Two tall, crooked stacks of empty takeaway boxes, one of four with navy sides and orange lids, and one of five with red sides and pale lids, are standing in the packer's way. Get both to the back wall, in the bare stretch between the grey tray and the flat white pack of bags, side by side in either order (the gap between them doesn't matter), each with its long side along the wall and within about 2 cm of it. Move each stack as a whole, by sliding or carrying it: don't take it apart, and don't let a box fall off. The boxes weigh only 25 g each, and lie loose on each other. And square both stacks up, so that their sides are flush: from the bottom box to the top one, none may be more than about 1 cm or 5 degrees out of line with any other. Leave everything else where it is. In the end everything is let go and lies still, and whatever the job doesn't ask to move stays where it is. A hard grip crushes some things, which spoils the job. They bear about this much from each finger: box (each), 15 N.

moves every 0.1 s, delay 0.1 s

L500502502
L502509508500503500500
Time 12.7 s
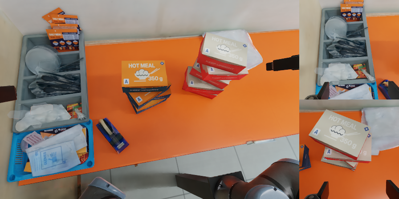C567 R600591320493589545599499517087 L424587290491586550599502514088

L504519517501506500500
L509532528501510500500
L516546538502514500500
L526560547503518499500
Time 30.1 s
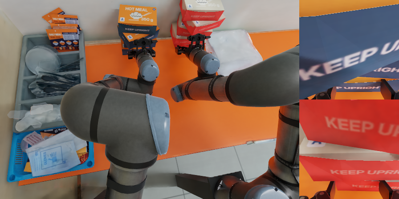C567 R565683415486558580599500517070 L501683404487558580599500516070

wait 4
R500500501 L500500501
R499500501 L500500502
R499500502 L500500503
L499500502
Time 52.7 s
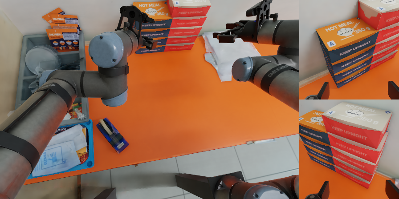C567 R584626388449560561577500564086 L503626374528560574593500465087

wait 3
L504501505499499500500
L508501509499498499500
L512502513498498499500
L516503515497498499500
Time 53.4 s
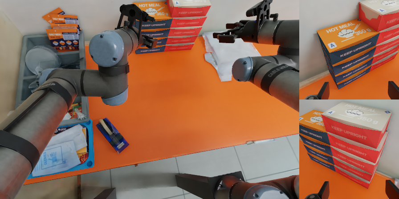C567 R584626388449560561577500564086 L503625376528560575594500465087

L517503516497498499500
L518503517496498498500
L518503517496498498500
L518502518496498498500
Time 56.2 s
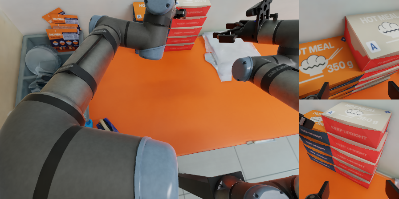C567 R584626388449561561577500564086 L531625405524571566597486479087

L518503517
L518504517
L519504516
L519504516
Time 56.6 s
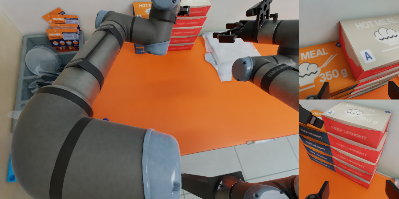C567 R584626388449561561577500564086 L535625409524571566597486480087

L520504515
L521504514
L522504513
L522505513
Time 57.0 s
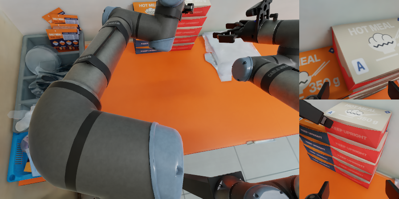C567 R584626388449561561577500564086 L540625413524571566597486480087

L520504510
L518504508
L517504506
L515504505
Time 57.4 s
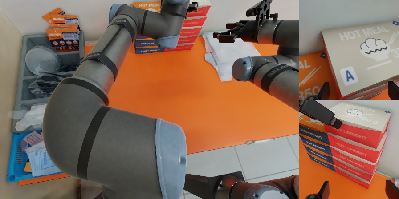C567 R584626388449561561577500564086 L545626416524571566597486480087

L513504504
L511504502
L508503501
L506503500
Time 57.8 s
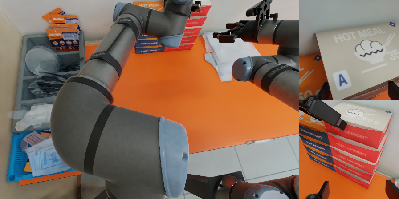C567 R584626388449561561577500564086 L547626417524571566597486480087

L501503497
L498503495
L493496485
L489488476
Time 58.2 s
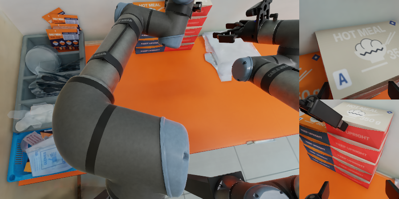C567 R584626388449561561577500564086 L548626416524571566597486480087

L489472459504503502500
L492462444507506504500
L495453433511508505500
L498448425513510507500
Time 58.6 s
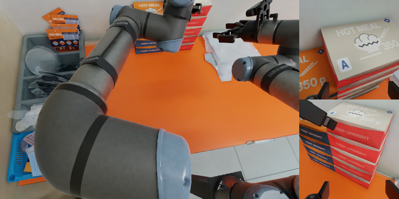C567 R584626388449561561577500564086 L545621408525570567597487478087

L501460440510508505500
L501459439511508506500
L501458437511508506500
L501466450509506505500
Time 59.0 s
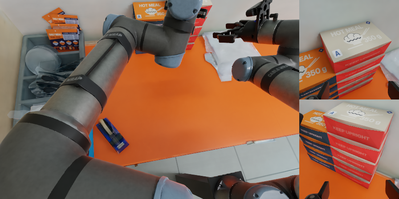C567 R584626388449561561577500564086 L545610393527564572595494470087

L501476464506505504500
L501486478504503502500
L501493488
L501497494
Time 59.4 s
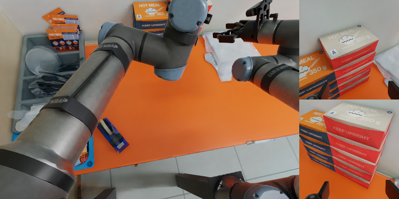C567 R584626388449561561577500564086 L545603383528561575594500466087

L501499497
L501500498
hold
hold
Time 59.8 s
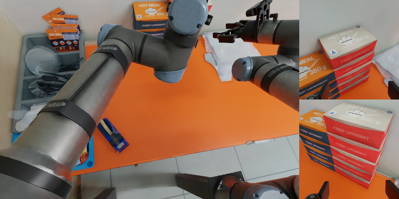C567 R584626388449561561577500564086 L545603382528560575594500465087

hold
hold
hold
hold
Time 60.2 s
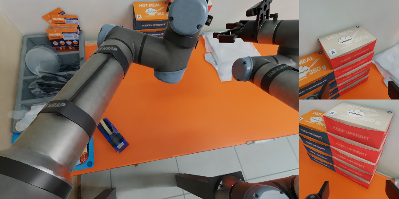C567 R584626388449561561577500564086 L545603381528560575594500465087

hold
hold
hold
hold
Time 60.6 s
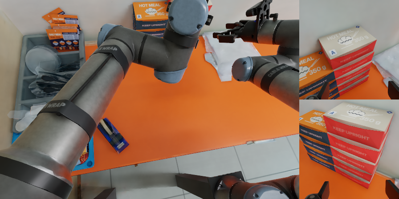C567 R584626388449561561577500564086 L545602382528560575594500465087

hold
hold
hold
hold
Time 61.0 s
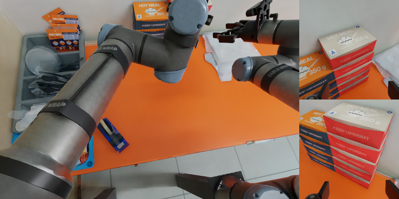C567 R584626388449561561577500564086 L545603382528560575594500465087

done
